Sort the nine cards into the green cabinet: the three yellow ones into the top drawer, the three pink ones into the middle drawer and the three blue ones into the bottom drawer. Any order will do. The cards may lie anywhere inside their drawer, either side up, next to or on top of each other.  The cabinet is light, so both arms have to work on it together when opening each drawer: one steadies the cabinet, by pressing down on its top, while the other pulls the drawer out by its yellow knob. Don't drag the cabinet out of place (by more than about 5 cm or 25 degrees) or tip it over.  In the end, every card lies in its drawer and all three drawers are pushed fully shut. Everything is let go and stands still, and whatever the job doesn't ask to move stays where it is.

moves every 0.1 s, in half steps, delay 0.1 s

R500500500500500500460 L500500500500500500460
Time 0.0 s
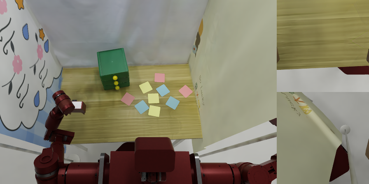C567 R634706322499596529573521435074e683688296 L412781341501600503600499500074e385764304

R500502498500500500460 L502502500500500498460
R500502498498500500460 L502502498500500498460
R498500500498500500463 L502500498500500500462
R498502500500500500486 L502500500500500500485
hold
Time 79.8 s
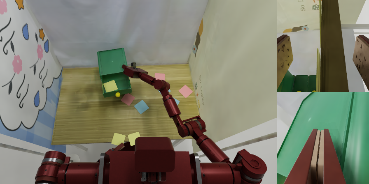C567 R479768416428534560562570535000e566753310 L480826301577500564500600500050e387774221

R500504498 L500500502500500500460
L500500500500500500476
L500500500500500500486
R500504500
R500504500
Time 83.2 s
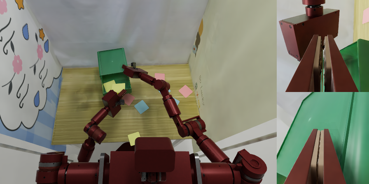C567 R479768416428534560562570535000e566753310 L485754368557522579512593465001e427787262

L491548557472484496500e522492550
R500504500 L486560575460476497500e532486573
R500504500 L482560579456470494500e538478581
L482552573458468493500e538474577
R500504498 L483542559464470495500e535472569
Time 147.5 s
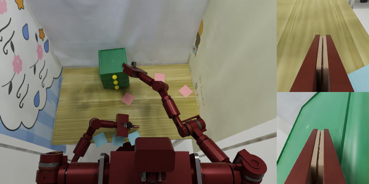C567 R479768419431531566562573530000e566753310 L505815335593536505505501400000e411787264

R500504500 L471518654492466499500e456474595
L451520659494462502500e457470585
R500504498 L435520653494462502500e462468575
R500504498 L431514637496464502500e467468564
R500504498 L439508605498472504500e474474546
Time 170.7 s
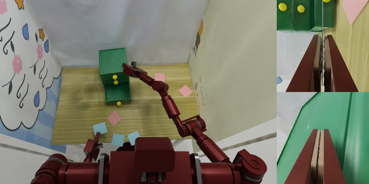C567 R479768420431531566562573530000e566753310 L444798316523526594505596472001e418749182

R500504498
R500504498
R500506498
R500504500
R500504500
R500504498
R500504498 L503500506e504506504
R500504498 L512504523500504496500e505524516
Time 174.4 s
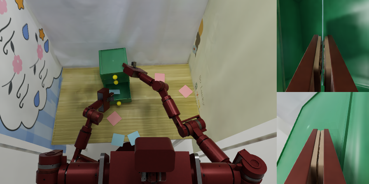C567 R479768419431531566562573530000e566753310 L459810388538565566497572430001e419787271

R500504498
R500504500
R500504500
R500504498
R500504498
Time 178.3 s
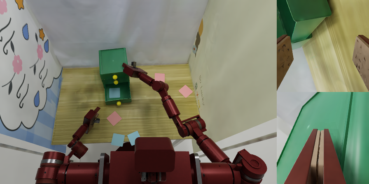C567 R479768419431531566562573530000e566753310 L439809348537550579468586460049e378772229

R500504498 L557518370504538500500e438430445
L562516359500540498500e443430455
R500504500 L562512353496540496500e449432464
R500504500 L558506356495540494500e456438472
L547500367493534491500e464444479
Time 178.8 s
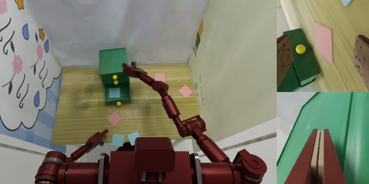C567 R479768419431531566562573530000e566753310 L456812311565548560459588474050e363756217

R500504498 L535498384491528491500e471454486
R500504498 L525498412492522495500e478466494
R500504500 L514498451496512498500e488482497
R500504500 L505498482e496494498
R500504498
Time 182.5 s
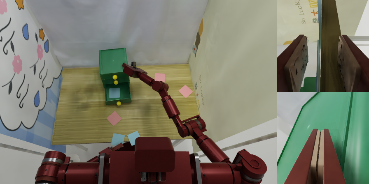C567 R479768419431531566562573530000e566753310 L479826301586501552500600499013e391775218

R500504498 L500500502500500500487
R500504498
R500504498
R500504498
R500504500 L500468496494494503500
R500504498 L498432494488488505500
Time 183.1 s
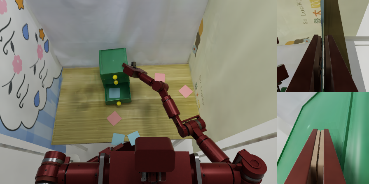C567 R479768419431531566562573530000e566753310 L479822302585501553499600499001e391774217

R500504498 L506430529481484507500
R500504500 L516434570477480508500
R500504500 L519432584477478508500
R500504498 L519432582477478508500
R502504498 L519432582479478508500
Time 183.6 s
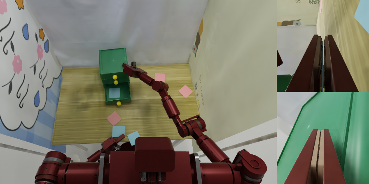C567 R479768420431531566562573530000e566753310 L483804317573520566495597476001e391773215

R500504498 L519432584479476508500
R500504498 L521430586477478508500
R500504500 L519430586477478508500
R500504500 L519428586479478506500
R500504498 L521426584479478506500
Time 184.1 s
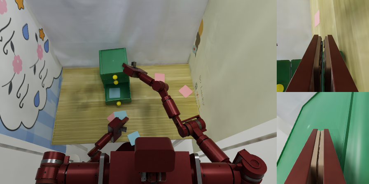C567 R479768419431531566562573530000e566753310 L488786341554541573495589454001e401783235

R500504498 L514456547490488503500
R500504500 L505484512
R500504500
R500504498
R500504498
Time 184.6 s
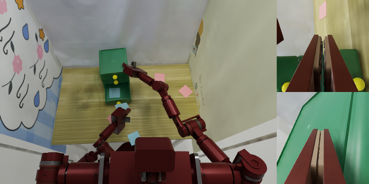C567 R479768419431531566562573530000e566753310 L490780347550544574497587451001e413787249

R502504498
R500504498
R500506500
R500504500
R500504498
R500504498
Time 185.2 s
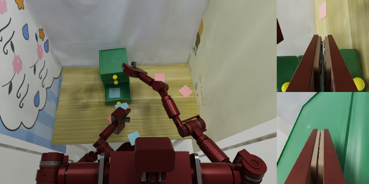C567 R479768419431531566562573530000e566753310 L490780347550544574497587451001e414788250

R500504500 L497506510500498502500e508500505
R500504500 L487518537498494506500e517502517
R500504498 L476532570497488508500e527502532
R500504498 L464544597495482510500e537502543
R500504498 L455556611491480509500e546500552
R500504498 L455562613487482507500e552496556
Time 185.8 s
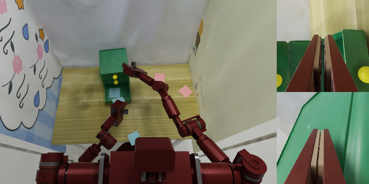C567 R479768419431531566562573530000e566753310 L482791367536552577496584445001e421787258

R500504500 L460566603484482505500e555492559
R500504500 L469568588482484501500e554488555
R500504498 L482564571482488497500e550486550
R500504498 L496556550482492495500e543486542
R500504498 L503542532486496495500e533488533
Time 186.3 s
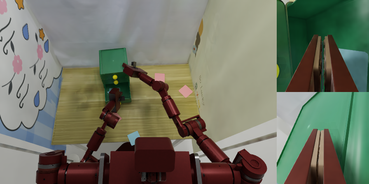C567 R479768419431531566562573530000e566753310 L474810388526565571503573432001e433785270

R500504500 L505524516492498497500e521492518
R500504500 L503508506e507496507
R500504498
R500506498
R500504498
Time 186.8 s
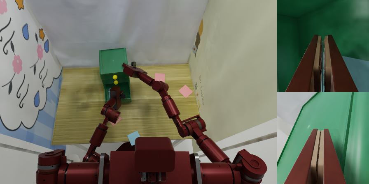C567 R479768419431531566562573530000e566753310 L475812391526567570504571430001e437784274

hold
R500504500
R500504500
R500504498
R500504498
R500504498 L500500500500500500530
R500504498 L500500500500500500530
R500504500 L500500498500500500509
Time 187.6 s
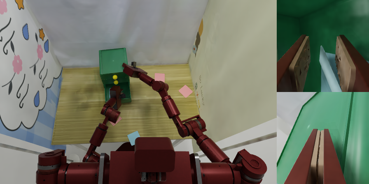C567 R479768419431531566562573530000e566753310 L475811392526566570505572431028e437784274

R500504500
R500504498
R500504498
R500504500 L488468469
R500504500 L475432438
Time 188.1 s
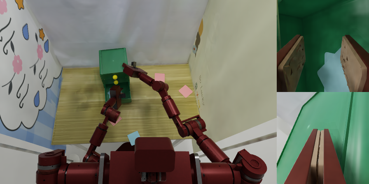C567 R479768419431531566562573530000e566753310 L474809389526567569505571430028e435785273

R500504498 L480428424506514500521e441516465
R500504498 L490436421514528501521e404520466
R500504498 L494470455508518503500
R500504498 L499496490
R500504500
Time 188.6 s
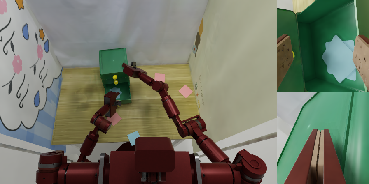C567 R479768419431531566562573530000e566753310 L471797374534564569496574433049e425787266

R500504500
R500504498
R500504498
R500504498
R500504498
R500504500 L496504498502500500500e495502494
R500504500 L487514491506502504500e480504476
R500504498 L478528478509502509500e464506455
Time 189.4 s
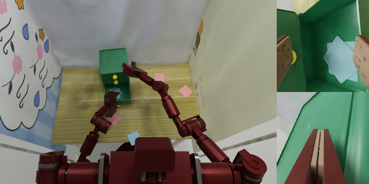C567 R479768420431531566562573530000e566753310 L470798374534562570495576435049e422787262

R500504498 L473540464513504511500e447504433
R500504498 L474548446517510513500e433500416
R500504498 L482550426517516515500e424490403
R502504500 L494548403517524515500e418478397
R500504500 L510544380517530511500e411464390
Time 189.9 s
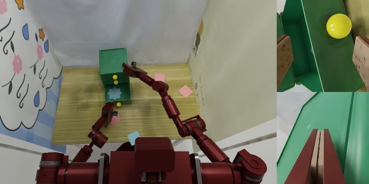C567 R479768419431531566562573530000e566753310 L466809358536554576478584450050e405785241

R500504498 L524538357513536507500e410450392
R500504498 L537528338510540503500e414440401
R500504498 L546516327508542499500e419432413
R500504498 L546504325504540494500e426428426
R500504500 L542494335501536492500e436432443
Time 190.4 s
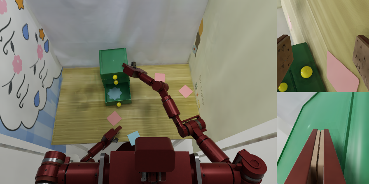C567 R479768419431531566562573530000e566753310 L476814315562547563463588471050e384771218

R500504500 L536486356499532492500e449440458
R500504498 L525486390497524492500e464454471
R500504498 L513490435497514494500e479472484
R500504500 L504496476e492490495
R500504500
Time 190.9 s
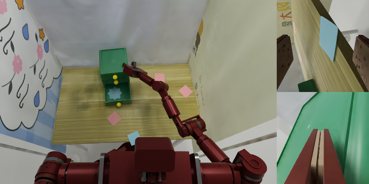C567 R479768419431531566562573530000e566753310 L482811291576543549464590477050e375760210

R500504498
R500504498
R500504498
R500504498
R500504498
R500504500
R500504500
R500504498 L504504502502500498500e506504498
R500504498 L514514505504502496500e516512499
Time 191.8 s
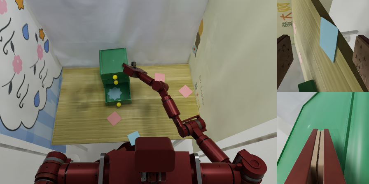C567 R479768419431531566562573530000e566753310 L483811290576543549464590477050e376761210

R500504500 L525526510507504493500e528524504
R500504500 L535534517509502487500e539534509
R500504498 L540538523511502483500e551540512
R500504498 L542538525512502479500e557544519
R500504498 L542534527516502479500e562544523
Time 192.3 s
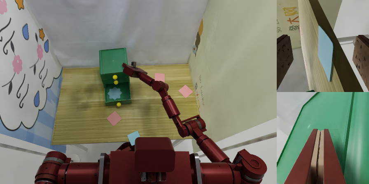C567 R479768419431531566562573530000e566753310 L492821294582528550476596487050e386769212

R500504498 L538526529514500477500e564542525
R500504500 L532518529512498477500e562536527
R500504500 L528512526512496479500e556532527
R500504498 L522506524512496481500e550526524
R500504498 L515502517507496485500e539518519
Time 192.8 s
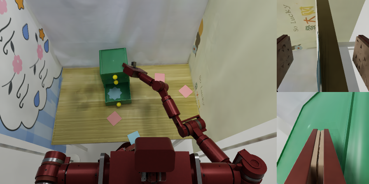C567 R479768419431531566562573530000e566753310 L500826301585505553496600498050e400777218

R500504498 L509500511505498492500e521510512
R500504498 L504498504e508504505
R500504500
R500504500
R500504498
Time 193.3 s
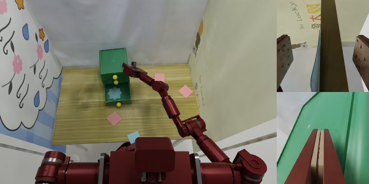C567 R479768420431531566562573530000e566753310 L501826302584501554499600500050e404779220

R500504498
R500504498
R500504498
R500504500
R500504500
R500504498 L500500500500500500460
R502504498 L500500500500500500460
R500504500 L500500500500500500476
R500504500 L500500500500500500487
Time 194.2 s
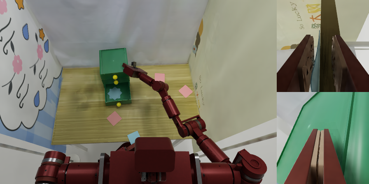C567 R479768419431531566562573530000e566753310 L501825302584500554500600500001e404779219

R500504498
R500506498
R500504498
L500466496498500506500
R500504500 L498432494495500512500
R500504500 L484426523491494507500
R500504498 L472426554488486503500
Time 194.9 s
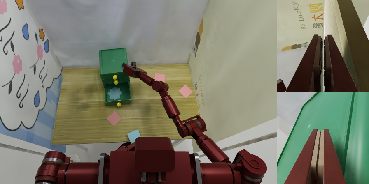C567 R479768419431531566562573530000e566753310 L500814304583507556495600496001e399776216

R500504498 L469424564486484503500
R500504498 L469422564486486503500
R500504500 L469422566488486503500
R500504500 L469424566488484503500
R500504498 L471422566488484501500
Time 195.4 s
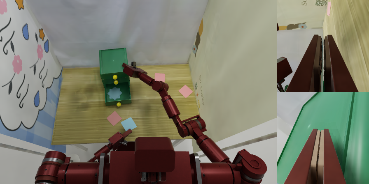C567 R479768420431531566562573530000e566753310 L491793322573517566494598481001e393776218

R500504498 L471422566488484501500
R500504498 L483456537494492502500
R500504498 L497488508
R500504500
R500504500
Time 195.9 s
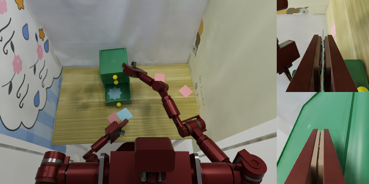C567 R479768419431531566562573530000e566753310 L488783331568521570494597476001e392779226

R500504498
R500504498
R500504498
R500504500
R500504500 L492512523498494502500e509508511
R500504498 L471542582491480509500e537526537
R500504498 L448566648485466513500e572544574
R500504500 L435574687477456510500e598546606
